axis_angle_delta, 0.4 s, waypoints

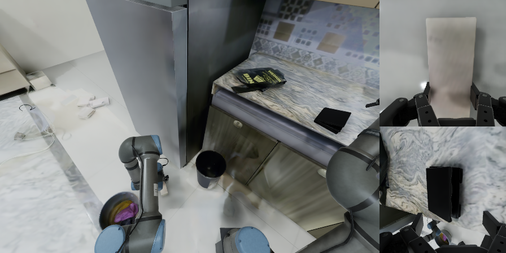R 397 -767 109, 43 40 -81, -59 -55 -59, 88. L 476 209 -840, -1 0 -100, 35 -94 0, 56. Camera -55 -16 535, 66 -1 -75, 0 -100 2

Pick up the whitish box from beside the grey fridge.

right position: 0.1 -0.1 0.0; rotation: 0.48 0.01 -0.88 0.3
left position: 0.0 0.0 -0.4; rotation: 0.28 -0.67 0.69 0.1; gripper: 5.6
